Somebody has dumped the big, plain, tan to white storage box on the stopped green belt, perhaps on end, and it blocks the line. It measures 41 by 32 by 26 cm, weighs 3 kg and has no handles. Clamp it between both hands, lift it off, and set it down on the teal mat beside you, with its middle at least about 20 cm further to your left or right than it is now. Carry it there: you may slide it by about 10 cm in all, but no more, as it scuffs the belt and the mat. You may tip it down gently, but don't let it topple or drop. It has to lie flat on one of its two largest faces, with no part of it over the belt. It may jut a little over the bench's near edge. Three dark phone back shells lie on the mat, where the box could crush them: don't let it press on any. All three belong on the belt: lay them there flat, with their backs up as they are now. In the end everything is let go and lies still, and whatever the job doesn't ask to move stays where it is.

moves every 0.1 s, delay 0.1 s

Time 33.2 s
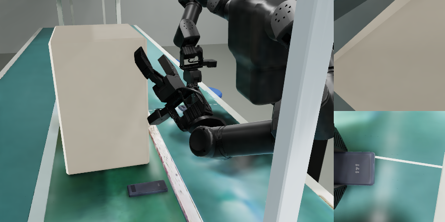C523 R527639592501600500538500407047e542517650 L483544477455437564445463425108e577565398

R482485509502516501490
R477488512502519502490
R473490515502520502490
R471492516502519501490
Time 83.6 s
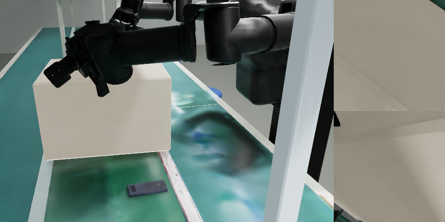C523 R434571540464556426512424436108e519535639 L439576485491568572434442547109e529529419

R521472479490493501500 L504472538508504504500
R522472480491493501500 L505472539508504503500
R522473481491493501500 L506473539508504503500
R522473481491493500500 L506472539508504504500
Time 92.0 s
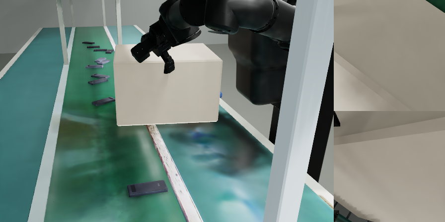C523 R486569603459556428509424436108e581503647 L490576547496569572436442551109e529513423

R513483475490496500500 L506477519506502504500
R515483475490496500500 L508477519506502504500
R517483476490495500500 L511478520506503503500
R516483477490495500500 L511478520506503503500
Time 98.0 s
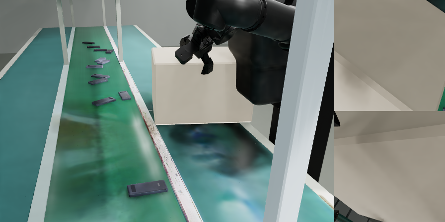C523 R526573617457554428508423437108e612506631 L526579557497568574438441552108e524512430

R500499508 L501497493
R499499509 L500497493
R499499507 L500497495
R500500504 L500499498
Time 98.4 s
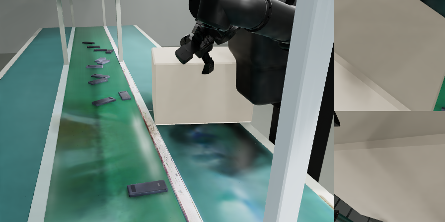C523 R526572620457554428508423437108e611505631 L526578554497568574438441552108e526511428

hold
hold
hold
hold
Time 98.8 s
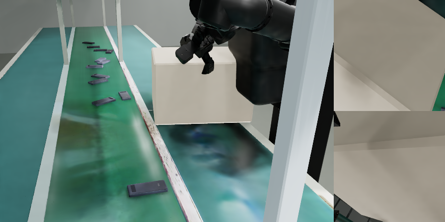C523 R526572620457554428508423437108e610505631 L526578554497568574438441552108e527511427

hold
hold
hold
hold
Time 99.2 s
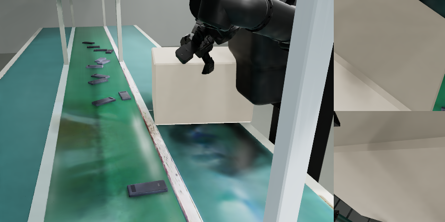C523 R526572620457555428508423437108e610505631 L526578554497568574438441552108e527511427

hold
hold
hold
hold
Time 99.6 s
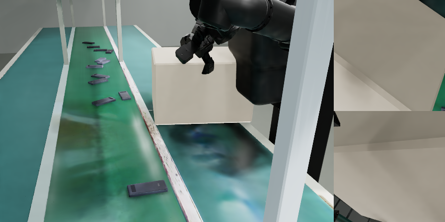C523 R526572620457555428508423437108e610505631 L526578554497568574438441552108e527511427

done
